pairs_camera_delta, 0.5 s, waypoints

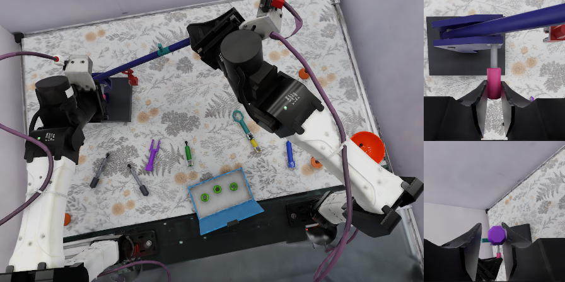R -25 -222 550, -35 -83 43, 56 18 80, 26. L -297 -104 730, -1 -56 83, 100 -2 0, 17. Camera 883, 0 -18 -98

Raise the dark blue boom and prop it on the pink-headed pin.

R: position x=-2 y=+2 z=-1 rotation rx=+0.0 ry=-0.2 rz=-0.3 grip=-1 | L: position x=-1 y=-18 z=+2 rotation rx=+0.8 ry=-0.1 rz=+0.0 grip=-17
